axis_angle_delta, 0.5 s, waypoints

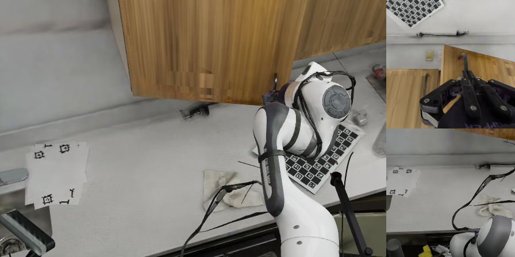R 377 -290 586, 74 -8 -67, 11 99 0, 8. Camera -370 269 1514, 59 -25 -77, -38 -92 0

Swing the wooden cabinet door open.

position: -8.5 7.6 -0.1; rotation: 0.03 0.17 0.98 1.5; gripper: 0.0
